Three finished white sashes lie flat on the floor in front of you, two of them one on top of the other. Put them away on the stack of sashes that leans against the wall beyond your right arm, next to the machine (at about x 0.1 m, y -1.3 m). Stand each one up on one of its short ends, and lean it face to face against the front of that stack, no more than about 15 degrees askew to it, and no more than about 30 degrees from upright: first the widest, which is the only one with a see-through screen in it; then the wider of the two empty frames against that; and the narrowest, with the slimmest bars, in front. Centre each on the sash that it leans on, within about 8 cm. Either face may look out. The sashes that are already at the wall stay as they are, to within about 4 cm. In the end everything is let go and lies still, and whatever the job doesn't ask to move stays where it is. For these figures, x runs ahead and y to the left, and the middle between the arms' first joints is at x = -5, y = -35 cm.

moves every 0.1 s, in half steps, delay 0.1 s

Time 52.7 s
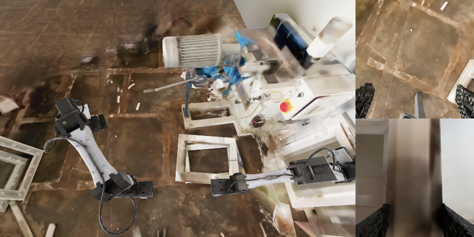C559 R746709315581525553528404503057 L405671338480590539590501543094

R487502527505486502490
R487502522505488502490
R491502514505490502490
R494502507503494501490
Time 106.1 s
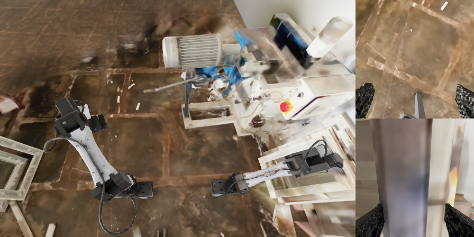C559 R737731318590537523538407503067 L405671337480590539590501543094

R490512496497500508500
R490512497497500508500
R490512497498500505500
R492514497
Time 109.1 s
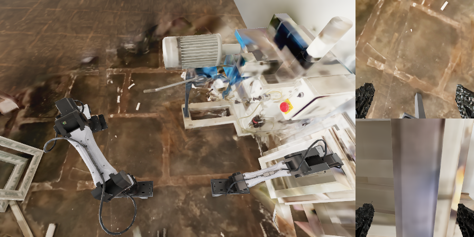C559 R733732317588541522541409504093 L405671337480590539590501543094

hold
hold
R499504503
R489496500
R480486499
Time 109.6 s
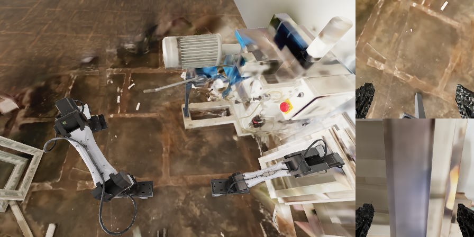C559 R733731317589540523541409504093 L405671337480590539590501543094

R472480500
R472474500
R462474502
R449476503
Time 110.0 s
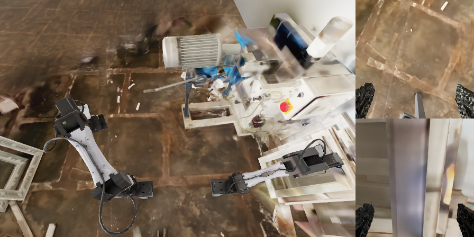C559 R728728316588541522541409504093 L405671337480590539590501543094

R434468502
R425456502
R438454505502500495500
R454460510503500492500
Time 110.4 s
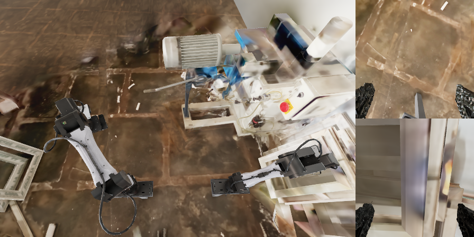C559 R717724314587543522543410505093 L405671337480590539590501543094

R478478511502502495500
R492494507
R500500506
R500500506
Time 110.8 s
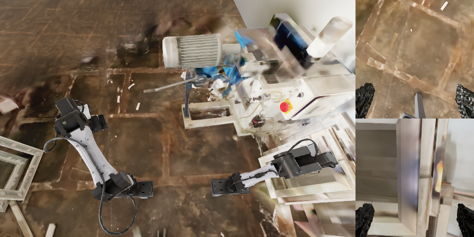C559 R712720314588541523541409505093 L405671337480590539590501543094

R500502506
R500500506
R500500506
hold
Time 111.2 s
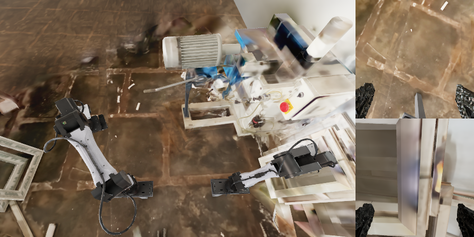C559 R712720315588541523541409505093 L405671337480590539590501543094

hold
hold
hold
R500504500
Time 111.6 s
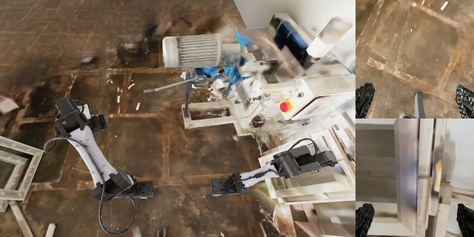C559 R712719315589540522540409504093 L405671337480590539590501543094

R500506500
R500506500
R500506500
R500506500
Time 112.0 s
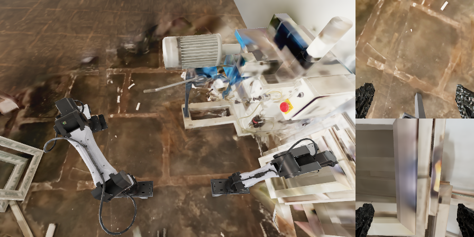C559 R713719315589540522540408504093 L405671337480590539590501543094

R500506500
R500506500
R500506500
R500506500
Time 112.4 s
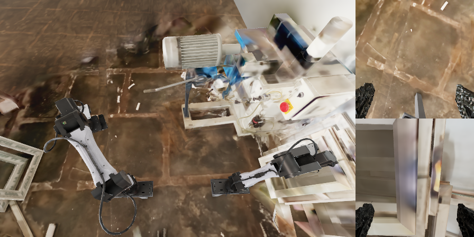C559 R713719315589540522540408504093 L405671337480590539590501543094

R500506500
R500506500
R500506500
R500506500
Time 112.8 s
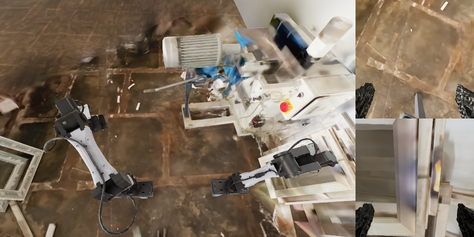C559 R713719315589540522540408504093 L405671337480590539590501543094

done
